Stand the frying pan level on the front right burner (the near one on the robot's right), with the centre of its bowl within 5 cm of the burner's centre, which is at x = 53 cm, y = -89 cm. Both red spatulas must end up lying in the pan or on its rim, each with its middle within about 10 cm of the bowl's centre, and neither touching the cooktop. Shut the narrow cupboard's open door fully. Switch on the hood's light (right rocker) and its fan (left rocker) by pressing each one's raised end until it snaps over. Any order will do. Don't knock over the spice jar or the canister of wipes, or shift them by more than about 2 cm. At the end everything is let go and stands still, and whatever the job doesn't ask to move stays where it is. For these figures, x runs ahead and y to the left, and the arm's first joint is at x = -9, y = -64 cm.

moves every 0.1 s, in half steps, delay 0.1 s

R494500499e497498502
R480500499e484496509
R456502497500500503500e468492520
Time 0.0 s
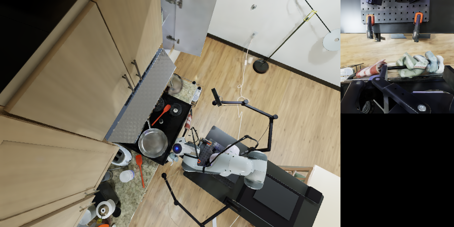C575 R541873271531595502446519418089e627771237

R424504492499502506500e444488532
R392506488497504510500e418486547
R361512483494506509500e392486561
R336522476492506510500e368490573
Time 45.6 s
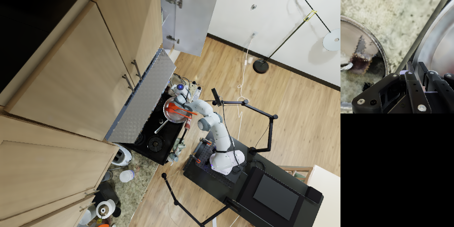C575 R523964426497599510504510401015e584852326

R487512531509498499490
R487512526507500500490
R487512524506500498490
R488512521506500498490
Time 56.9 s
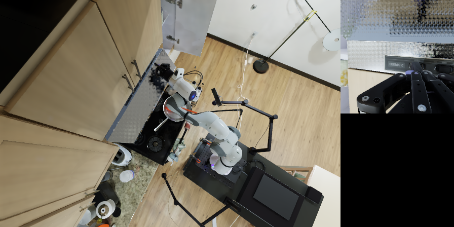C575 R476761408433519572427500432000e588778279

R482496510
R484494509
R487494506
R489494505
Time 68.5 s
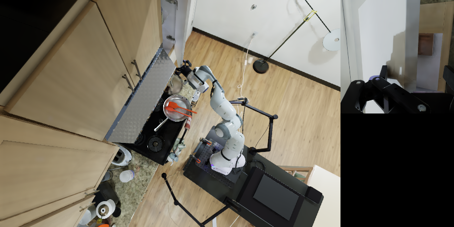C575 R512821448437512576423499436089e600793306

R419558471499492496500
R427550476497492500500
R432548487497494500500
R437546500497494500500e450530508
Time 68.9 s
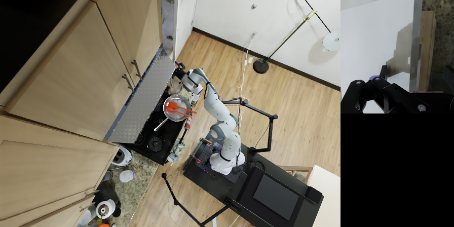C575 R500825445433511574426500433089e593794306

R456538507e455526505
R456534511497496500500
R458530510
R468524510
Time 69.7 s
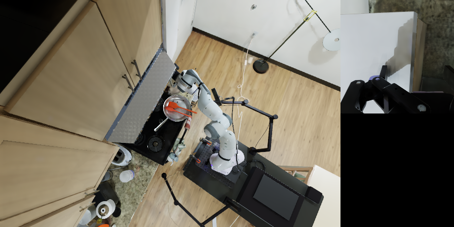C575 R488830447430508571429500429089e585801309

R484522509494500495500
R486518508495498496500
R487518509495500496500
R491518509495500496500
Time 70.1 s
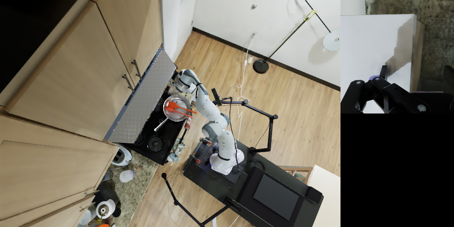C575 R485830447429508570430500429089e582804309

R490518510494502495500
R490520510494502495500
R494520509494502495500
R497520507494502495500
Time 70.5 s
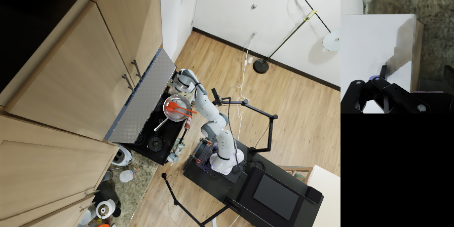C575 R483830448428508569431500428089e581806310

R499520506495502496500
R498520504495502496500
R497520502495502496500
R497520502495502496500
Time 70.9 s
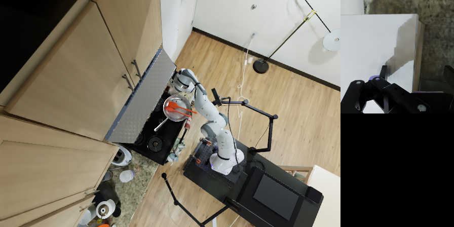C575 R484830449429508569430500428089e580806310

R496518501495502496500
R494514499
R496510498
R496506498
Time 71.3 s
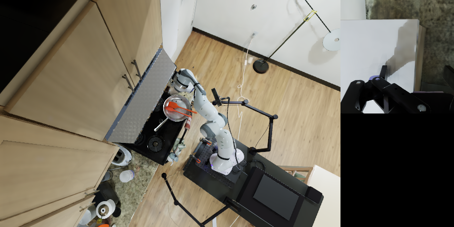C575 R484832449430510570429500429089e579807311

R496506498
R495506496
R495504496
R495504496
R495504496
R503502493e505490497
R522498487e524468488
R549494476500496500500e544440476
R580490461e569408459
R609486446e588384441
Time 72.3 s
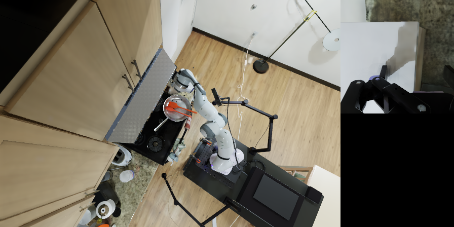C575 R485832449429511570430500429089e580806310

R622482434e593376430
R605484431500500497500e581388428
R573490434e560412439
R543496440
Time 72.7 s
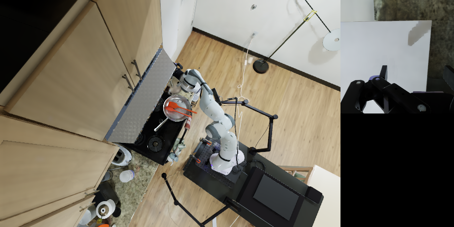C575 R497831447429510570429499429089e588797306

R523498449
R518498460
R519496467
R521492471
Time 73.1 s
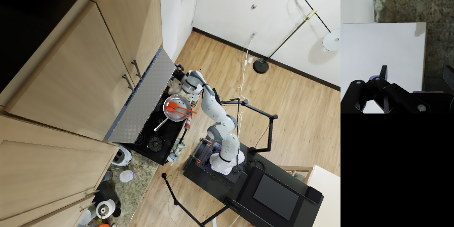C575 R499831443429511570430499429089e590793303

R520496473
R516506477
R508518480
R500526486
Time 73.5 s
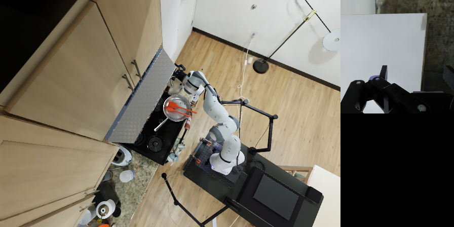C575 R502827441429509570430500429089e593790301

R497524492
R497514500
R499504506
R500498507
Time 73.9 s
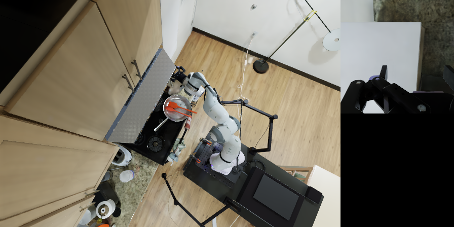C575 R502831439429511569430500428089e593789300

R499496508
R497496507
R497496507
R497496507
R497496507
R497498507
R499502506
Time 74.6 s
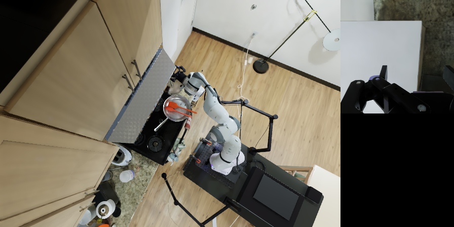C575 R502830440429511569430500428089e593789300

R498504504
R498506504
R498506504
R498504504
R498504501
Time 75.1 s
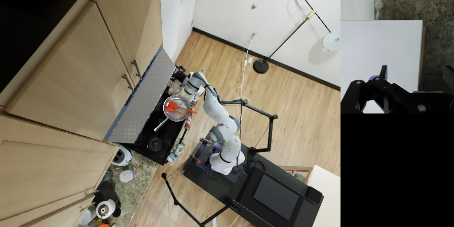C575 R502830440429510570430500429089e593789300

hold
hold
hold
hold
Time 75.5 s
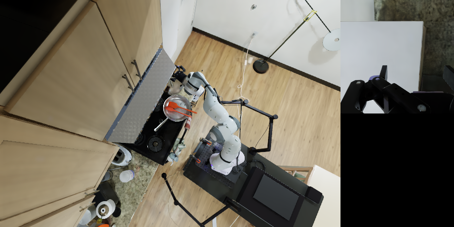C575 R502830440429510570430500429089e593790301

hold
hold
hold
hold
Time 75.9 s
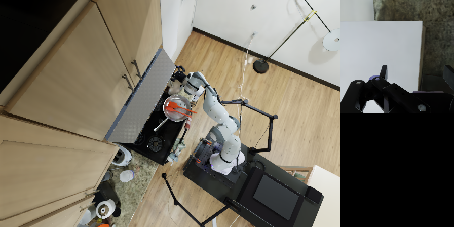C575 R501830440429510569430500428089e593790301

hold
hold
hold
hold
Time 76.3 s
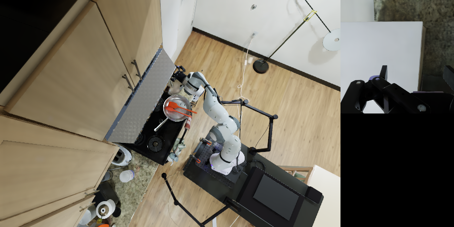C575 R502830440429511570430500429089e593790301

hold
hold
hold
hold
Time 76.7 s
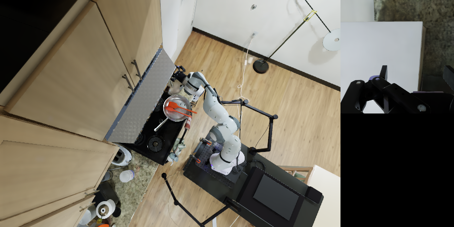C575 R502830440429511570430500429089e593790301

done
